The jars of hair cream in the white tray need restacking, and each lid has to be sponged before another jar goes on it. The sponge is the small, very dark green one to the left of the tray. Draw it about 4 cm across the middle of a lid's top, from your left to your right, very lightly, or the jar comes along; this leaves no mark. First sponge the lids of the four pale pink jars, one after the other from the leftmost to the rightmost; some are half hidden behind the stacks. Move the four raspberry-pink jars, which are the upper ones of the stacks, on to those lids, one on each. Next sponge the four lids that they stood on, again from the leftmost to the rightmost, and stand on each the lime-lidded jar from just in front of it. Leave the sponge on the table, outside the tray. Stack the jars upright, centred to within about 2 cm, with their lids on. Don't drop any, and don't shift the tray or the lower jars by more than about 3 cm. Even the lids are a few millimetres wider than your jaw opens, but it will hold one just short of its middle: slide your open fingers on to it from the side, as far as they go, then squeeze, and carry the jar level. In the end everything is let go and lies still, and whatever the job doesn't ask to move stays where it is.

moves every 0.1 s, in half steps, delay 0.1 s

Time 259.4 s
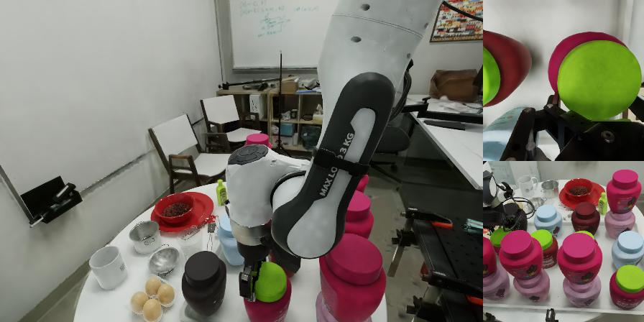C528 R499626336501600500463501407083e569472328

R512492495
R509492497
R507492498
R503494497
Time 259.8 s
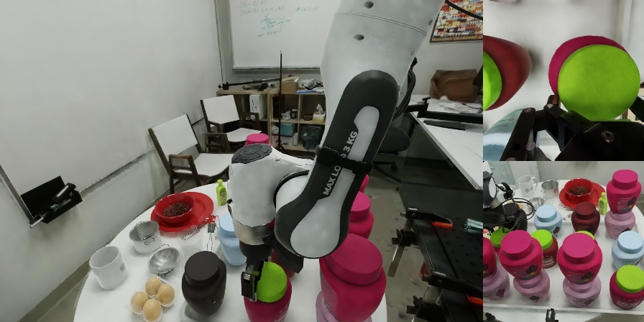C528 R500626335500600500462500408083e569471328

R503496499
hold
hold
hold
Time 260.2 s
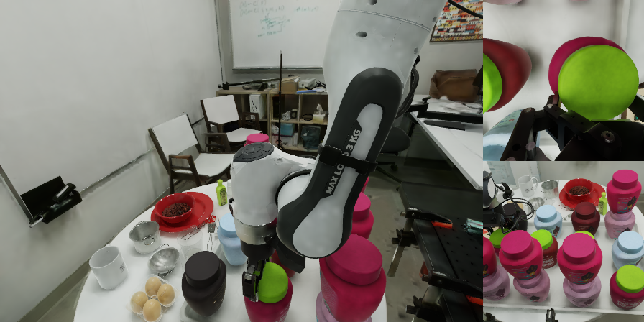C528 R500625335500600500462500408083e569470327

hold
hold
R499500502500498500460
R499500502500498500460
R500502500500498500460
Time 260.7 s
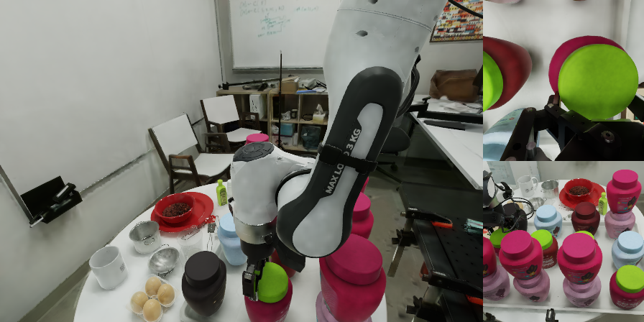C528 R500625335500600500463500407080e570470327

R502502501501500498460
R502502501501500498460
R502502501501500498460
R502488501
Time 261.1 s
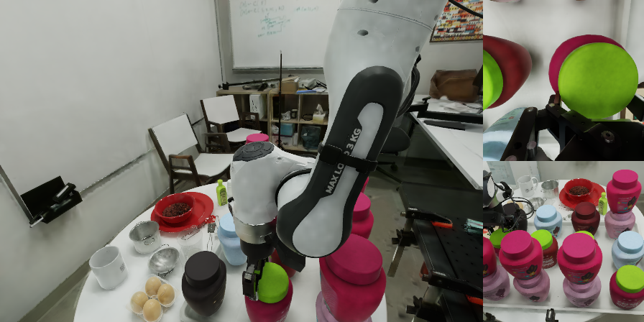C528 R500625335500600500463500407080e570469327

R502472501
R502444501
R502416501
R499390502
R495370503499502502460
R492358504499502502460
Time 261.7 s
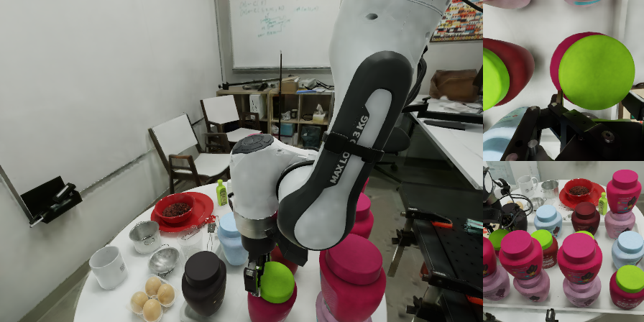C528 R501618335501600500463501407076e573465326

R492354504499502502460
R494354505499502502460
R496356505
R496358505
